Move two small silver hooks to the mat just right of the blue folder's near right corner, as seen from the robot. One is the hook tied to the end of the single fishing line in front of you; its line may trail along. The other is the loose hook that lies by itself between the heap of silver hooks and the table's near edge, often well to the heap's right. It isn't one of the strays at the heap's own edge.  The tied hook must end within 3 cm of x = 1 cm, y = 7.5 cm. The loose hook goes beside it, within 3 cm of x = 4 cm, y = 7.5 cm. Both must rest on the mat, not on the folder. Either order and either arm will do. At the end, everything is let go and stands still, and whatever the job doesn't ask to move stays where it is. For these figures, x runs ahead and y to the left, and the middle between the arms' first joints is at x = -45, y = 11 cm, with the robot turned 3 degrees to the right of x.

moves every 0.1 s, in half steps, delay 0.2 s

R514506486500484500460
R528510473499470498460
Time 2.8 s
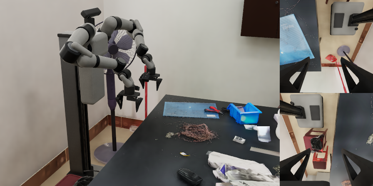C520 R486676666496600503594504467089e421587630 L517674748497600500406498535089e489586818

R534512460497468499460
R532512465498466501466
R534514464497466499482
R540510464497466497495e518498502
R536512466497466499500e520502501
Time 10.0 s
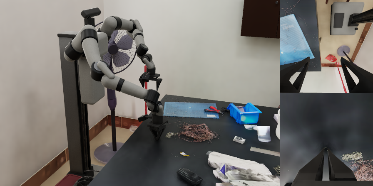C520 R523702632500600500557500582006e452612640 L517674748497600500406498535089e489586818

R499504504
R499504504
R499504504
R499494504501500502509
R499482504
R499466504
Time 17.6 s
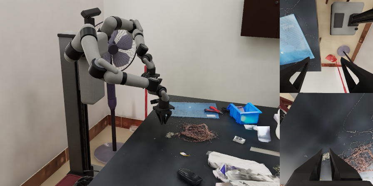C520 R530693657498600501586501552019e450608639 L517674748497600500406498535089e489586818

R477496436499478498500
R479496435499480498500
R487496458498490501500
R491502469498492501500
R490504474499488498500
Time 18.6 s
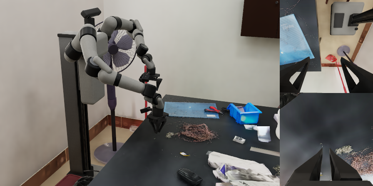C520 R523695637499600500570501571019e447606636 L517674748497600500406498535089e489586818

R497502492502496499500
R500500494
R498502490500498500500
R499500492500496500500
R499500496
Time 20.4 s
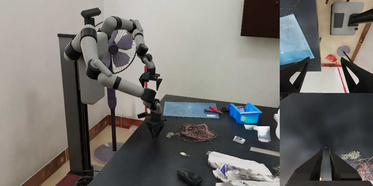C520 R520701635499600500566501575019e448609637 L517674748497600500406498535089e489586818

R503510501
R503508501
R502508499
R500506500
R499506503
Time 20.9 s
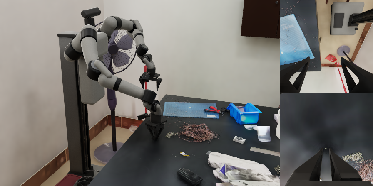C520 R521702634499600500566501575019e448610637 L517674748497600500406498535089e489586818

R499506503
R499506503
R499506503
R498506501
R498506501
R499506503
R499506503
R498506501
R499506503
R498506501
R498506501
R499506503500500500495
R499506503500500500495
R498506501500500500495
R496506499500502500495
R496506501501502502495
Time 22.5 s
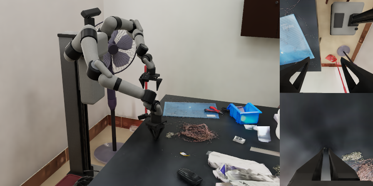C520 R521702634500600500566500575015e448610638 L517674748497600500406498535089e489586818

R498504501500502500495
R497504503500500500495
R500500500500500500495
hold
hold
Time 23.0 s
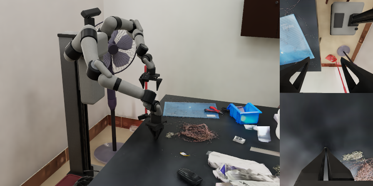C520 R521702634500600500567500574005e448610637 L517674748497600500406498535089e489586818

hold
R499494503500500500509
R499486503
R500486500
R500490494
R499492492
R499492492
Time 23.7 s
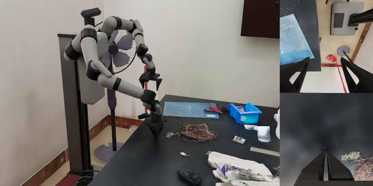C520 R521702635500600501567499574005e448610637 L517674748497600500406498535089e489586818

R499492492
R500492494
R501494496
R499496498
hold
hold
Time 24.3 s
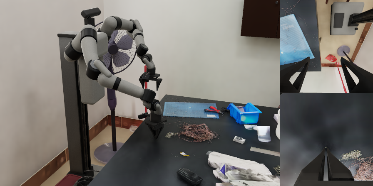C520 R521701634500600500567500574005e448609637 L517674748497600500406498535089e489586818

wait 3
R511490524500510500500
R521480548500522500500
R531478563500526500500
R533482562500528500500
R520490544500520500500
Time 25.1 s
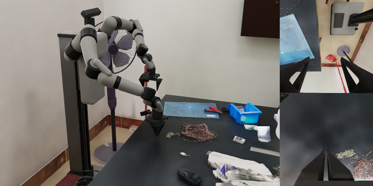C520 R525698642500600500577500564005e447608637 L517674748497600500406498535089e489586818

R524492555502518499500
R530492559500528500500
R524494555502518499500
R524494560504518499500
R528496560500528500500
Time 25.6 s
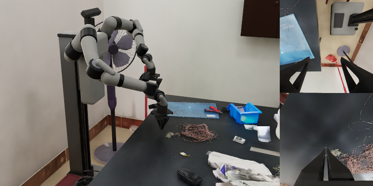C520 R531696655500600500588500547005e449609638 L517674748497600500406498535089e489586818

R522498554502518499500
R524498566504516499500
R526502561500528500500
R520502556503518501500
R522504567504516501500
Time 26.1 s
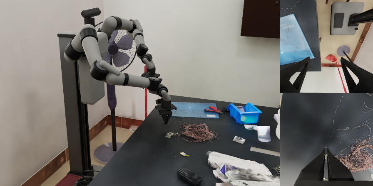C520 R537694665500600498597501523005e454612642 L517674748497600500406498535089e489586818

R525506563500526500500
R520508556502520499500
R520512556503516501500
R520516544501522502500
R520514550500520500500
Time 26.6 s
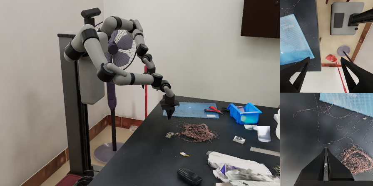C520 R542695679500600500600500506005e461616650 L517674748497600500406498535089e489586818

R514508540502510499500
R510512526500508500500
R508518516500512500500
R507518521500510500500
R509514520
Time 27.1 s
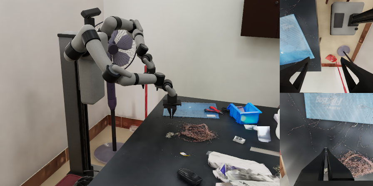C520 R546697687499600500600501493005e466620656 L517674748497600500406498535089e489586818

R509510514499504498500
R506510511500506500500
R505508509
R506508506
R505510502
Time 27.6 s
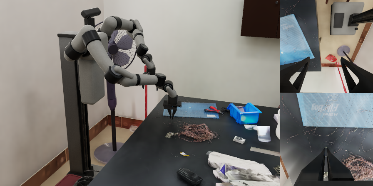C520 R547699691498600500599502489005e468622660 L517674748497600500406498535089e489586818

R503514503
R505514502
R507508502501502496515
R507504502501502496515
R505504502499500498509
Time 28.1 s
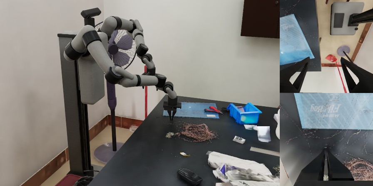C520 R546702691498600500599502488011e468622661 L517674748497600500406498535089e489586818

R504502501
R505500502
R506500500
R504502501
hold
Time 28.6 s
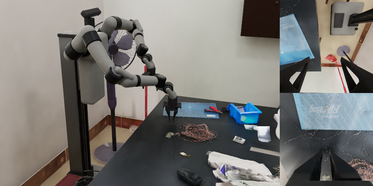C520 R547702691498600500599502489019e468623661 L517674748497600500406498535089e489586818

hold
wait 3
R501484496499512498500
R499468492500522500500
R499468492502528499500
R497476486502534499500
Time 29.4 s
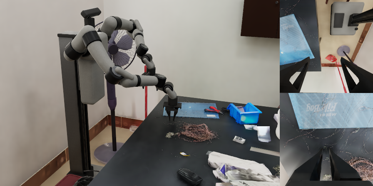C520 R547700691499600500598501481019e469623661 L517674748497600500406498535089e489586818

R495484485501536502500
R495488487501534502500
R497490492503534501500
R495494493503536501500
R493498492503536501500
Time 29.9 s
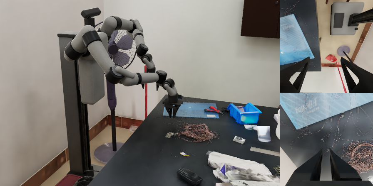C520 R547695686500600500587500451019e469623662 L517674748497600500406498535089e489586818

R495500493503534501500
R495500493501534502500
R495500493501536502500
R498500494503534501500
R497502492502530499500
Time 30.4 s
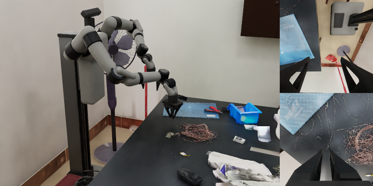C520 R546695683499600500566500425019e471624666 L517674748497600500406498535089e489586818

R496504495500522500500
R497506497501518502500
R499506496500518500500
R501506496500520500500
R497508499501516502500
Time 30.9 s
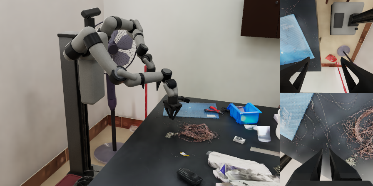C520 R546695681500600500549500413019e472626669 L517674748497600500406498535089e489586818

R497504503503508501500
R501494502
R505490496
R502494495
R501496496
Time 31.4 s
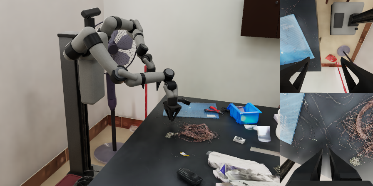C520 R546697681499600501542502409019e473626670 L517674748497600500406498535089e489586818

R502496499
R500496500
hold
hold
hold
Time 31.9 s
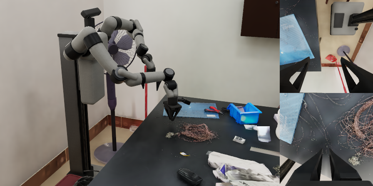C520 R546697681499600502542502409019e473626670 L517674748497600500406498535089e489586818

hold
hold
R502510499
R504518501497500499500
R503522503
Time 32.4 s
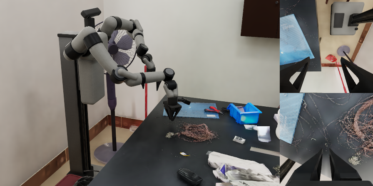C520 R546697680499600501542501409019e473626670 L517674748497600500406498535089e489586818

R501522508
R499518504
R501514502
R501514504
R499514504
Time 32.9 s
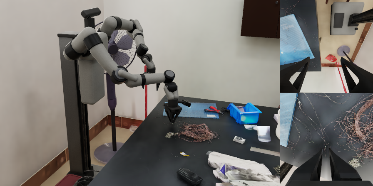C520 R546700680500600500541500409019e473627671 L517674748497600500406498535089e489586818

R499512504
R499512504
R499512504
R499508504
R499506503e504494499
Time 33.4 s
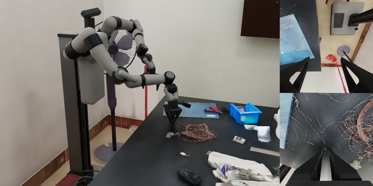C520 R547702680500600500541500409019e474628672 L517674748497600500406498535089e489586818

R501504502e504492499
R501504502
R500504500
R498504505
R499502504
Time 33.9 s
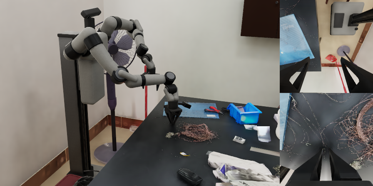C520 R547702680500600499541499409019e474627672 L517674748497600500406498535089e489586818

R499502504
hold
R499502504
hold
hold
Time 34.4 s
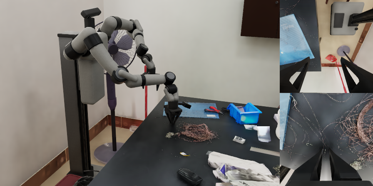C520 R547702680500600500541500409019e474627672 L517674748497600500406498535089e489586818

hold
R498502505
R496502508
R498502507
R498504505
R498504505500500500495
R497504503500500500495
R496504501500500500495
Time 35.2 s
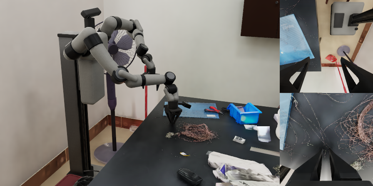C520 R547702680500600500541500409018e474627672 L517674748497600500406498535089e489586818

R497504499500500500495
R497504499500500500495
R499504498498500501495
R499502496498500501495
R498502494498500501495
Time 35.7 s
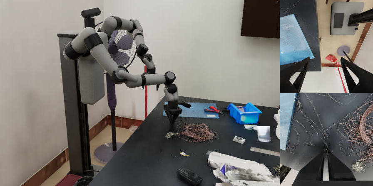C520 R547702682500600501541500409005e474627672 L517674748497600500406498535089e489586818

R499502496
R499502496
R499488496500500500509
R499474496
R500476494
R504482499
R504488505
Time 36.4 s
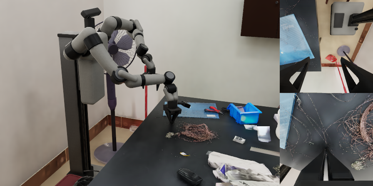C520 R546701680500600500542500409005e474627672 L517674748497600500406498535089e489586818

R502490506
R501490504
R501490504
R503492501
R503494501
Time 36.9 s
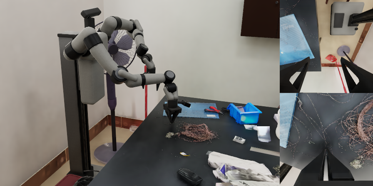C520 R546700681500600500542500409005e474627671 L517674748497600500406498535089e489586818

hold
hold
hold
hold
R492484518500486500500
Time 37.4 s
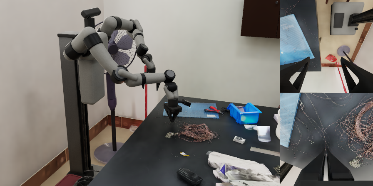C520 R547699681500600500542500409005e473626670 L517674748497600500406498535089e489586818

R483468536500470500500
R484472544499464498500
R487484534497466499500
R488498519500478500500
R494508513500486500500
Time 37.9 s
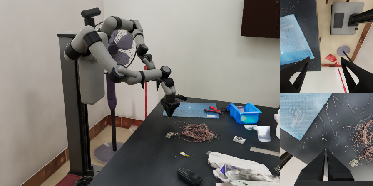C520 R542695690500600499561500421005e472623667 L517674748497600500406498535089e489586818

R497516510499488498500
R495520517500488500500
R496518512500490500500
R497516510499492498500
R498514507499494498500
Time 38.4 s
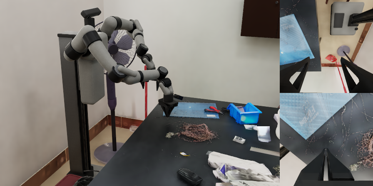C520 R541698693500600500570500428005e472622666 L517674748497600500406498535089e489586818

R499514504e503492501
R501512502e504492501
R507508495
R511506496
R510506498499498496500
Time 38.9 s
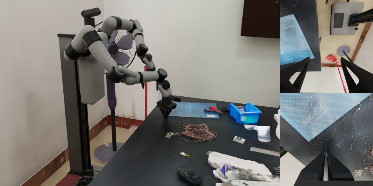C520 R539701695498600501571502430005e472623666 L517674748497600500406498535089e489586818

R508504499499498498515
R506502500499498498515
R506500500499498498509
R505500502
R504500501
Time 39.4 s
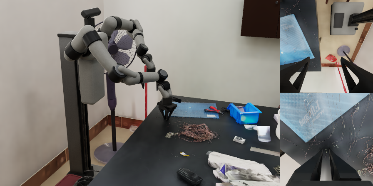C520 R539702694499600500572501430019e472622667 L517674748497600500406498535089e489586818

hold
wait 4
R499470496
R495442491
R484410474499502498540
R471402455500502500540
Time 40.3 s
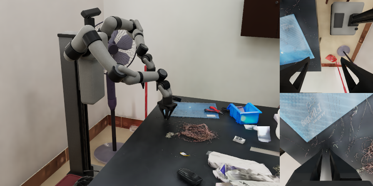C520 R540697695500600500573500432019e471620664 L517674748497600500406498535089e489586818

R478442463499502503539
R492482477498504501520
R491504499501502502508
R493504498
R495500498
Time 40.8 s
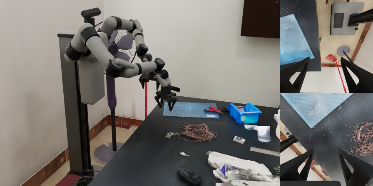C520 R537684690501600500573499432071e469612657 L517674748497600500406498535089e489586818

R497500497
hold
hold
hold
hold
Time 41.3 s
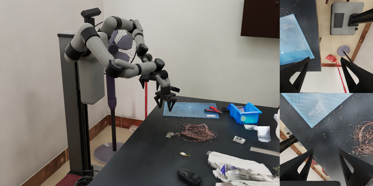C520 R537684689501600500573499431071e469613657 L517674748497600500406498535089e489586818

hold
hold
hold
hold
hold
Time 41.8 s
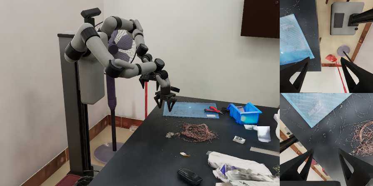C520 R537684689501600500573499431071e469613657 L517674748497600500406498535089e489586818

hold
hold
hold
hold
hold
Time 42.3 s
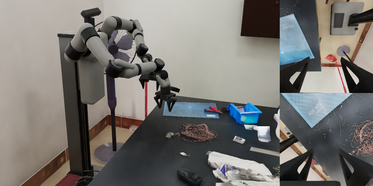C520 R537684689501600500573499431071e469613657 L517674748497600500406498535089e489586818

done
